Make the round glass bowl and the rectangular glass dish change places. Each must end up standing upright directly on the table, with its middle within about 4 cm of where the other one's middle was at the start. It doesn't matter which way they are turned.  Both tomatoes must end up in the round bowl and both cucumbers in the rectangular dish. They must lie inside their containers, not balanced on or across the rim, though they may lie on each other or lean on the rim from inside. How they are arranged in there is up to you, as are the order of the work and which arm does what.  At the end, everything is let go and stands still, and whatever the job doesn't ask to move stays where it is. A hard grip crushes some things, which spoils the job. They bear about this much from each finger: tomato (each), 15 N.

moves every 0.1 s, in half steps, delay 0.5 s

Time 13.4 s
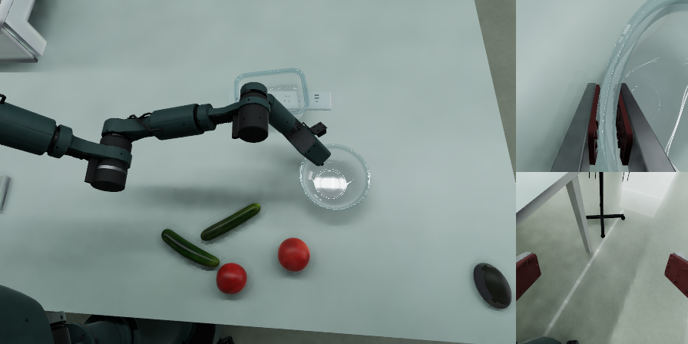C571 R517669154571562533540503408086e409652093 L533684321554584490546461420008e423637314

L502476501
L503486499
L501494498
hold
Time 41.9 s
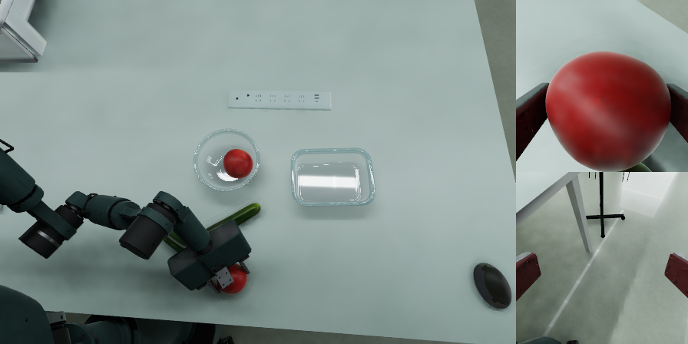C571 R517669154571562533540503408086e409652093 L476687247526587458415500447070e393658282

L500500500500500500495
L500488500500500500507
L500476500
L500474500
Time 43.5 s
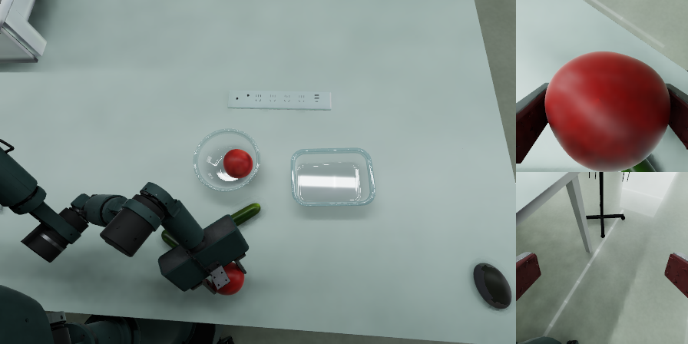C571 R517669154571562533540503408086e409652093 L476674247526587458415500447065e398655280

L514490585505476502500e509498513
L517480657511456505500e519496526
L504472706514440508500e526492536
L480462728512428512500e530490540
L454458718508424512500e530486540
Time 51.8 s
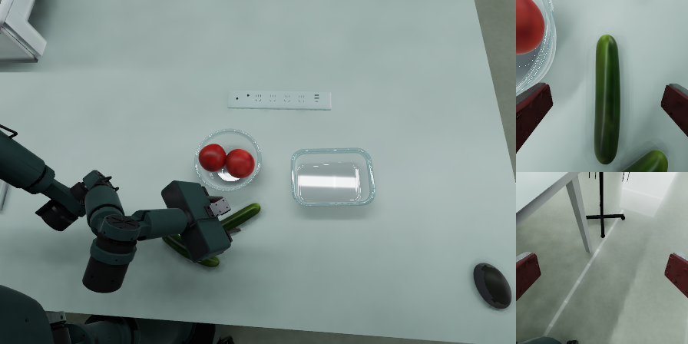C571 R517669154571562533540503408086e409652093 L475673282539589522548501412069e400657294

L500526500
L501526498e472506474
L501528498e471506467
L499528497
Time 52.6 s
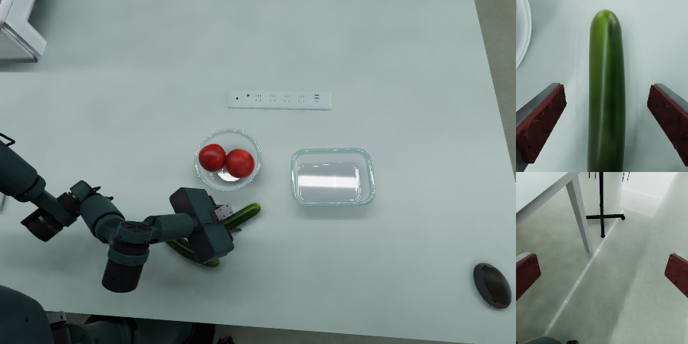C571 R517669154571562533540503408086e409652093 L476684281540589522548500412055e391661289

L498508499500500500472
L498502499500500500473
L500500500500500500488
L500500500500500500489
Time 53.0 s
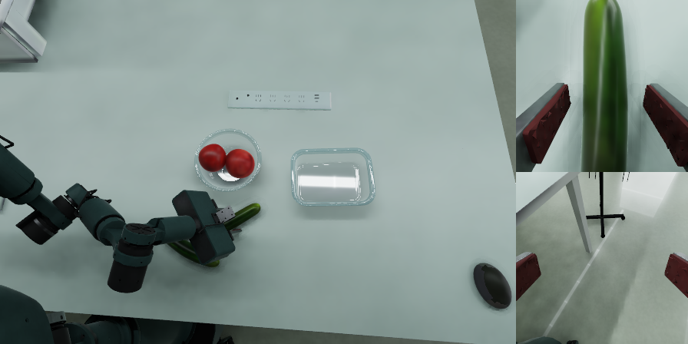C571 R517669154571562533540503408086e409652093 L476688281540589522547500412048e388661288

L500500500500500500489
L500500500500500500489
L500490500
L500480500
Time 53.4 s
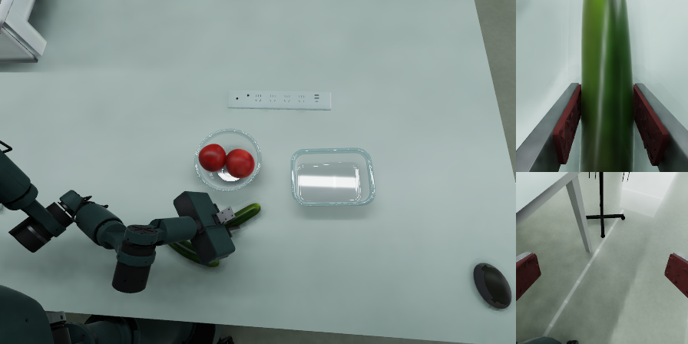C571 R517669154571562533540503408086e409652093 L476690281540589522547501412030e386662284

L500476500
L502476501e503492473
L502476501e502490466
L499478497
L501476498
L500476500
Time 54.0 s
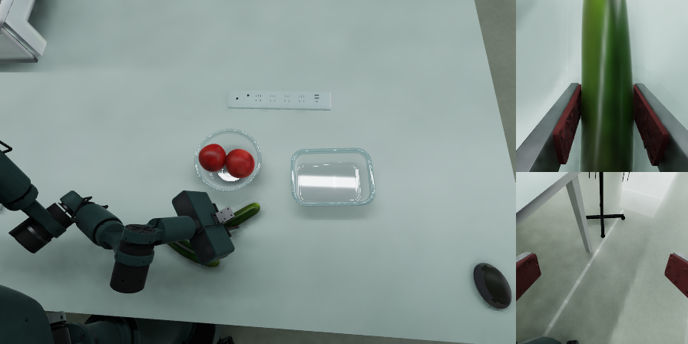C571 R517669154571562533540503408086e409652093 L475688281540589522547500412030e386661284

L502486501
L502496501e499496487
Le497498488
hold
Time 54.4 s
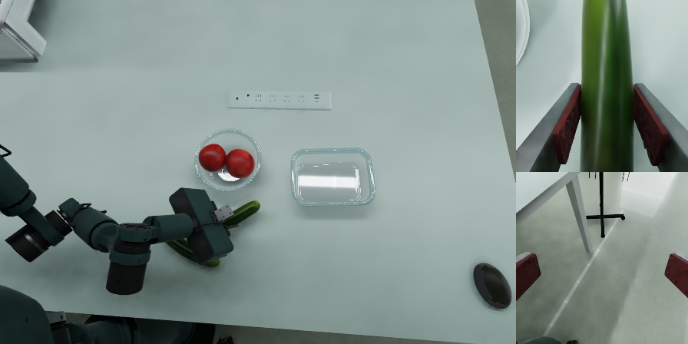C571 R517669154571562533540503408086e409652093 L476683281540589522547500412030e387660279

hold
hold
L505498498500502500490e504500502
L520496489501510498490e513498510
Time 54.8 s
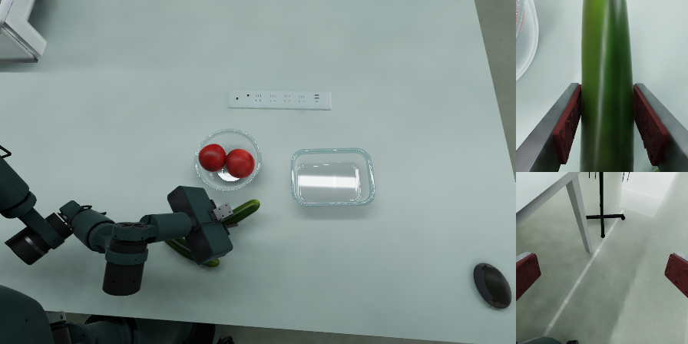C571 R517669154571562533540503408086e409652093 L476680281540589522547501412030e389659278

L540494479502518495490e525496522
L558492469503524493490e539494535
L567490462505530494490e551488543
L575492461506534496490e562482552
L580490464506536496490e570472558
L578494469508536497490e572466563
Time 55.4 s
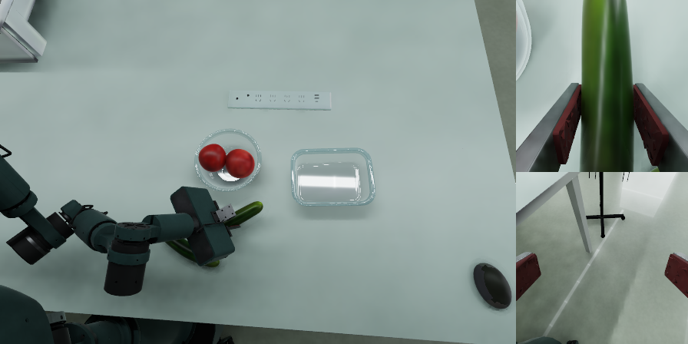C571 R517669154571562533540503408086e409652093 L479680279542589520543500410030e391658279

L574498481508534501490e574454569
L574496496507530503490e579442573
L573494513506524505490e576432574
L569490531504518506490e571424571
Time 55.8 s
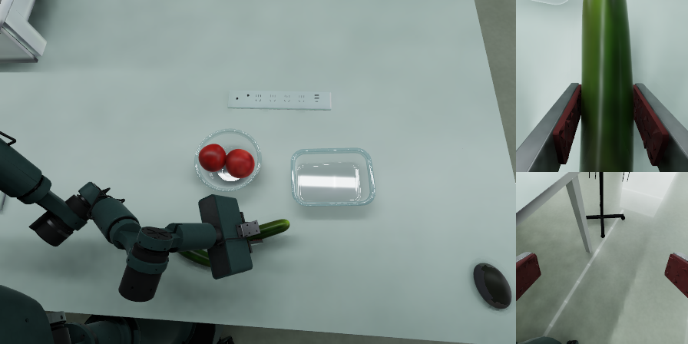C571 R517669154571562533540503408086e409652093 L493678271549586512521502402030e402655289

L568480548504512506490e565416569
L563472559502506505490e558410566
L564460568498500504490e549406562
L556454571496496505490e541408551
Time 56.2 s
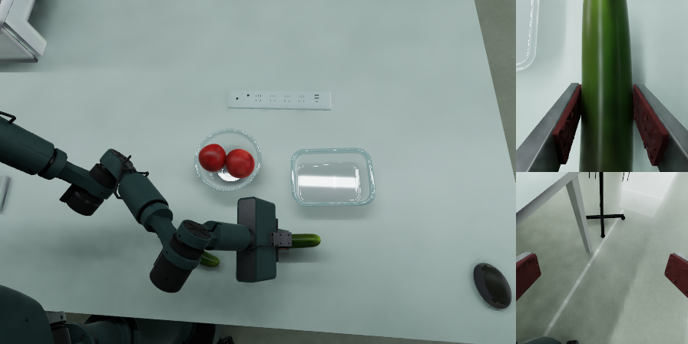C571 R517669154571562533540503408086e409652093 L509679268549587504496507400030e418644303

L555442573495494502490e532408545
L548440568494492499490e524418539
L543440561493490497490e516426532
L535446549495490498490e511440525
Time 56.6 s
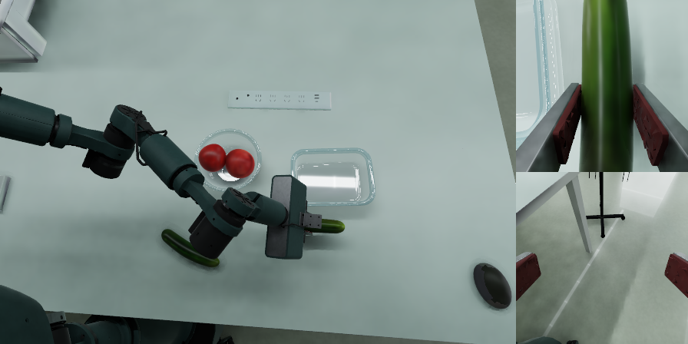C571 R517669154571562533540503408086e409652093 L523675278545589502488508401030e431627317

L526458536495492498490e507456514
L515472520e501474512
L505490509e500490504
hold
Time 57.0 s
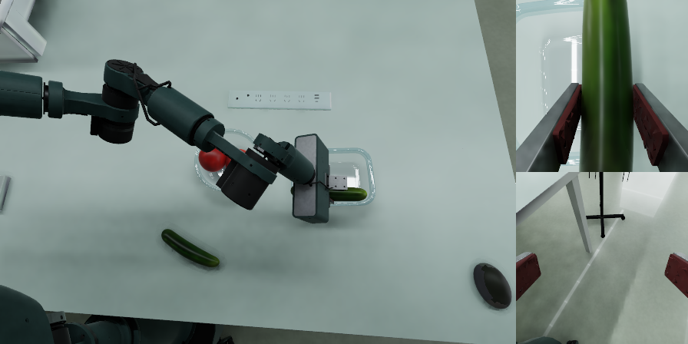C571 R517669154571562533540503408086e409652093 L533664293544590500493503400030e437609327

hold
hold
hold
L501510498
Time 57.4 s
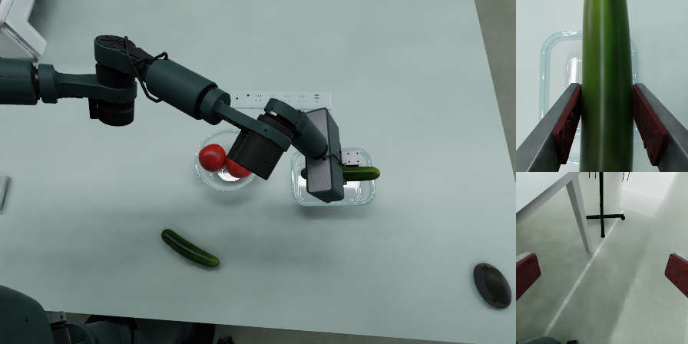C571 R517669154571562533540503408086e409652093 L538657299545589499498500400030e439601330

L501520498
L500526500
L500526500e493544481
L498526499e491552476
L497530497
L499528497
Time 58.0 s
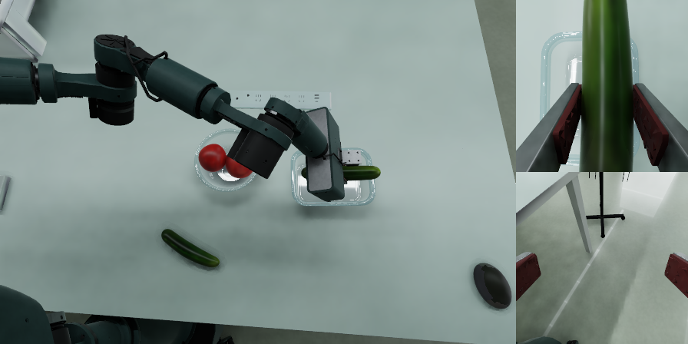C571 R517669154571562533540503408086e409652093 L538658299545589499498500400030e439602330

L500526500
L500526500e491538476
L500526500e491542472
L497528497
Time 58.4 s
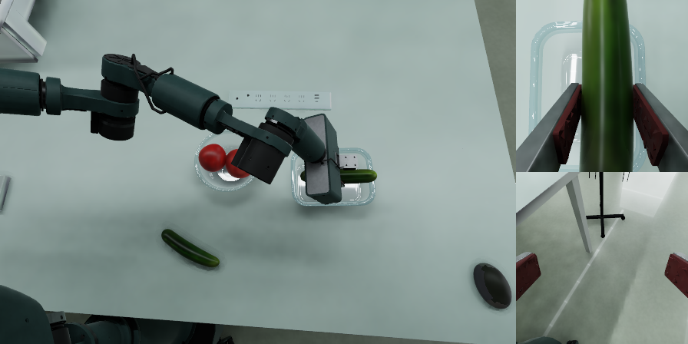C571 R517669154571562533540503408086e409652093 L538664299545589499498500400030e438608327

L498526499
L500526500
L500526500
L498526499e494522484
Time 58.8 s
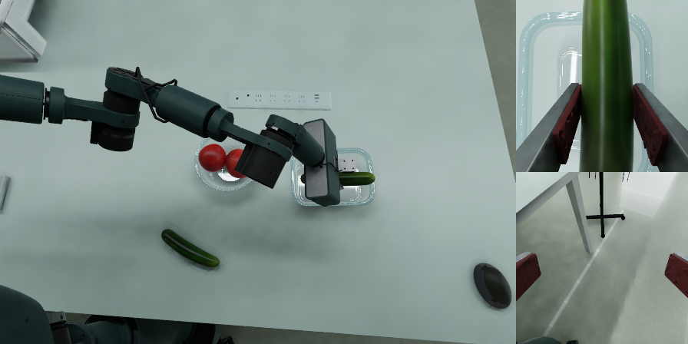C571 R517669154571562533540503408086e409652093 L538669299545589499498500400030e437613324

L501526498e493522481
L499526497
L499524497
L500526500
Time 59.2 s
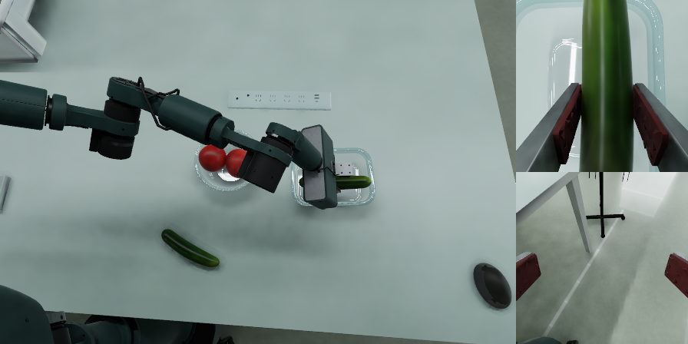C571 R517669154571562533540503408086e409652093 L538674300545589499498500400030e436617322

L500526500
L500520500
L500516500
L500508500500500500514
